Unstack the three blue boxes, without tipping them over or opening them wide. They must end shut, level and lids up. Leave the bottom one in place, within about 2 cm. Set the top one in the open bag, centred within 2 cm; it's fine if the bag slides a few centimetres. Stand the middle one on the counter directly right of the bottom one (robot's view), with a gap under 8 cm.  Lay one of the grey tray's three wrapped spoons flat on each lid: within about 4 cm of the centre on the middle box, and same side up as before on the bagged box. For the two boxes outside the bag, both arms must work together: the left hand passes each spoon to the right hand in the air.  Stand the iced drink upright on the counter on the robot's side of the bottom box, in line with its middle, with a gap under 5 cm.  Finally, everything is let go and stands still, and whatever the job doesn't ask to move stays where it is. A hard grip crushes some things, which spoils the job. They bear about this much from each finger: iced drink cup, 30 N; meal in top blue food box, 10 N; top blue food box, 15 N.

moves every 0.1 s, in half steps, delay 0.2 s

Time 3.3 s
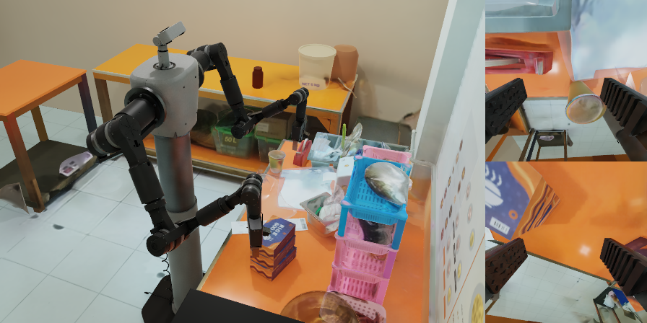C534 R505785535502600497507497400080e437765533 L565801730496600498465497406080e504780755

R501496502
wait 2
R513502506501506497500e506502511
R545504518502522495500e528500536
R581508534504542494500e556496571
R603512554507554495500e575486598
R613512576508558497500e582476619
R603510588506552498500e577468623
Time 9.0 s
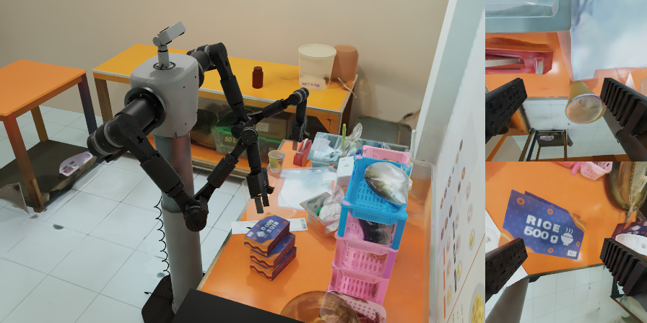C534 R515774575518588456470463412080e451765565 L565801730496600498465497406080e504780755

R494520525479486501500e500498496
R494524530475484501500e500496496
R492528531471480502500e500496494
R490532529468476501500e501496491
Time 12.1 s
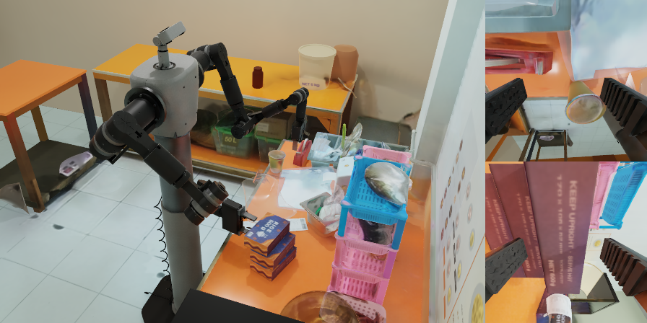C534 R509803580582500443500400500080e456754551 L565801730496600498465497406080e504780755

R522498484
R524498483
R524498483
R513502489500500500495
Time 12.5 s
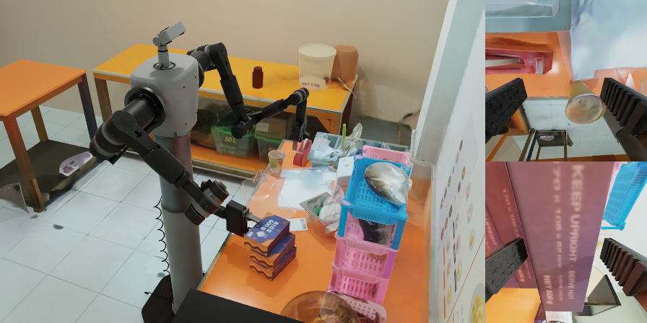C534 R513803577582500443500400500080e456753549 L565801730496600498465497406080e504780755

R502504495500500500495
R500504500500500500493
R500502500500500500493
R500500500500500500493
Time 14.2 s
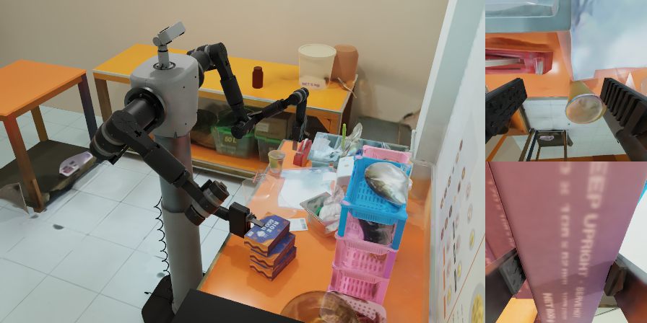C534 R515803575582500443500400500056e456752548 L565801730496600498465497406080e504780755

hold
R500494500
R500488500
R500478500
R500468500
R500452517501496502500
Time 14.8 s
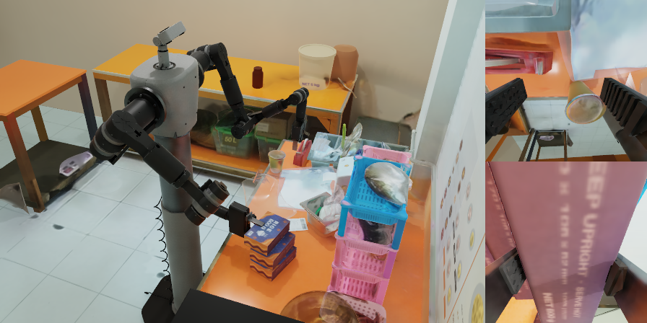C534 R515802575582500443500400500055e457751547 L565801730496600498465497406080e504780755

R501440532501492504500
R503434537502490506500
R502436540502490506500
R502432540503490503500
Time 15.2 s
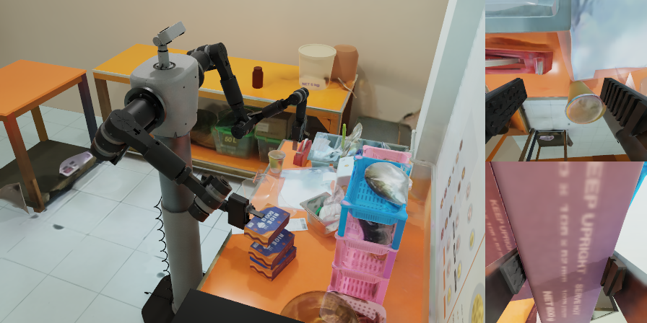C534 R515792579584503446503400500055e461745546 L565801730496600498465497406080e504780755

R502434540503490503500
R502460523
R503486508
hold
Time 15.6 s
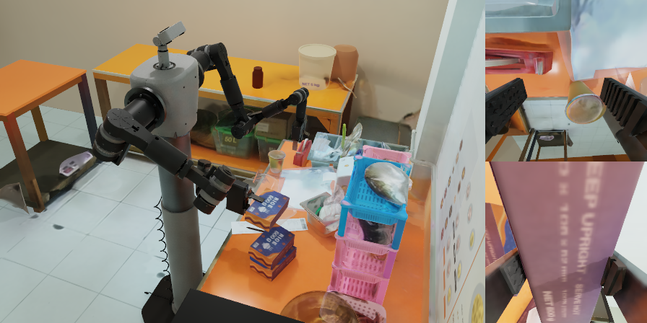C534 R515780587587507452507400498055e465737546 L565801730496600498465497406080e504780755

hold
R504510516499496503500e501504508
R511538558502486510500e501516527
R514570614504472518500e502528551
R508592661505462524500e500538570
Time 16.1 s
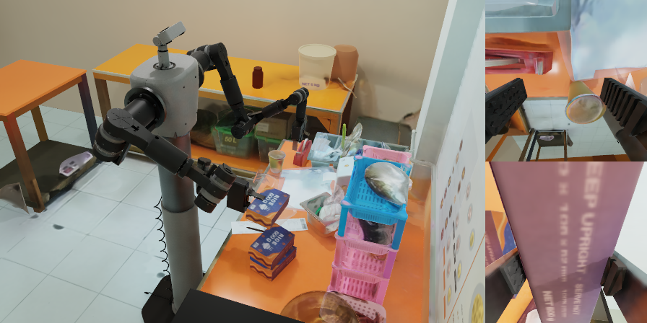C534 R516780590589508455508400498055e466737548 L565801730496600498465497406080e504780755

R497600689507456525500e496544582
R485596695509456524500e492542584
R473582682508460523500e491536580
R470560650509468518500e492526565
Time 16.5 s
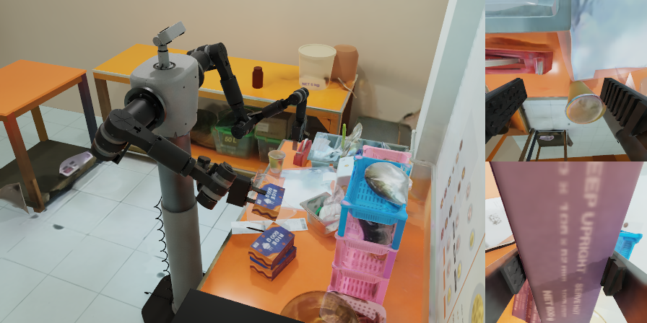C534 R517800624595525482526403499055e466744561 L565801730496600498465497406080e504780755

R477536594506482511500e494516543
R490512536501494504500e496508518
R496502508
hold
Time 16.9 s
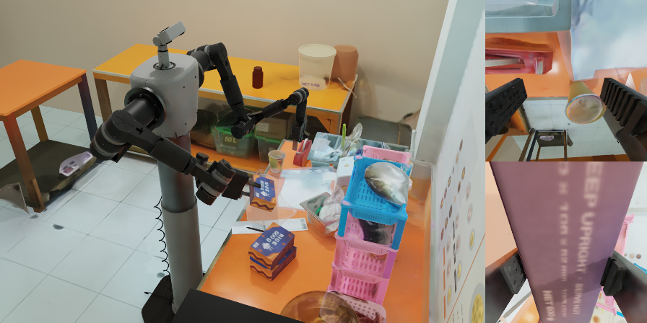C534 R512811650593536502536407501055e464749572 L565801730496600498465497406080e504780755

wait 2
R500512500
R500524500
R498526501e472538489
R498526501e464546483
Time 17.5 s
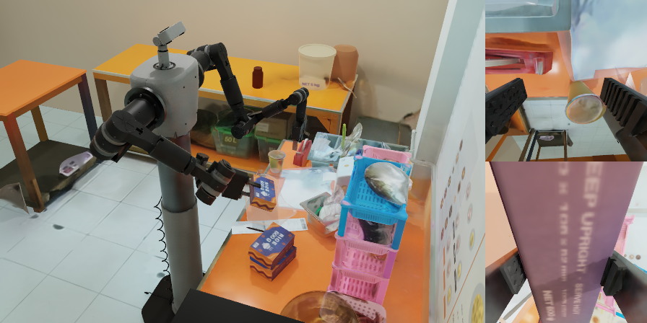C534 R513812650593536502536407501055e463750572 L565801730496600498465497406080e504780755

R496534495
R499530496
R499526498
R499528498e469536490
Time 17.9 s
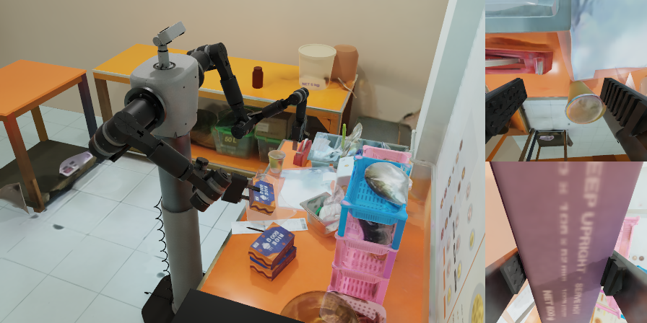C534 R512819650593536502536407501055e457758571 L565801730496600498465497406080e504780755

R498526501e464540488
R496520495501502515514
R499508498499500526509
R508496497500500530513
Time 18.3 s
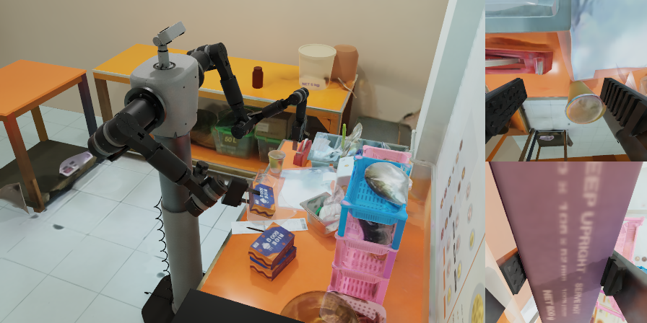C534 R512823651592538502538408502059e454762570 L565801730496600498465497406080e504780755

R510496498501500532511e509486478
R510496498498502530507e504490482
R504504494500502534500
R501502497502500533500
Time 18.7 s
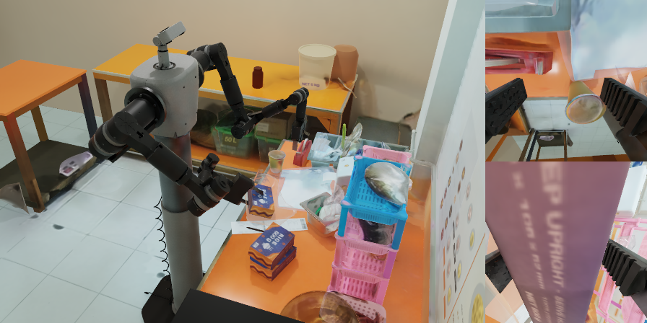C534 R513824651581559502559419503077e457758566 L565801730496600498465497406080e504780755

R503498497501502532500
R493490498500502523500
R487484499499502515500
R483478500499500509500e496504495
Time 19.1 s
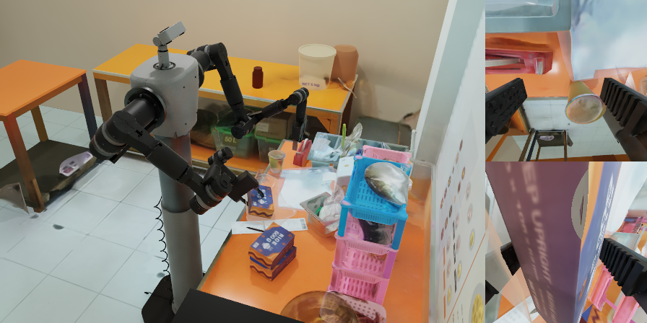C534 R511825650563578502578437502079e459754564 L565801730496600498465497406080e504780755

R483470500e493508494
R478448499
R478424499
R482410502
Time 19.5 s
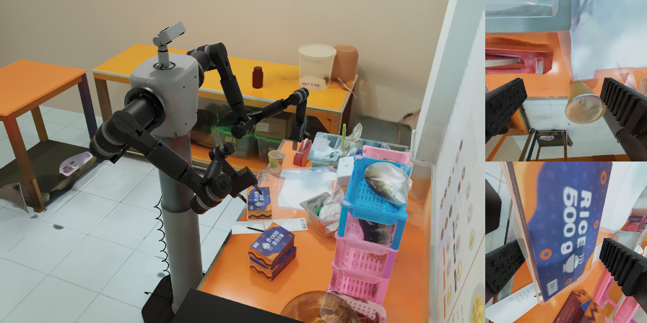C534 R508819650559580501580441502079e460753564 L565801730496600498465497406080e504780755

R484408502
R492446503
R501484502
hold
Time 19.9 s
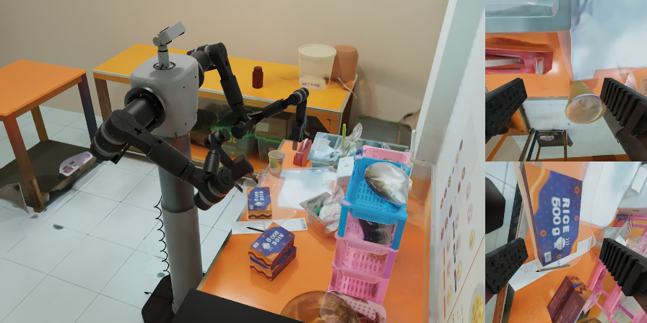C534 R504803650559580501580441502079e463748563 L565801730496600498465497406080e504780755

hold
R509500495502506499500e499500498
R532498476507520502500e497502492
R560498448514540508500e494504483
R583500418519560510500e493504475
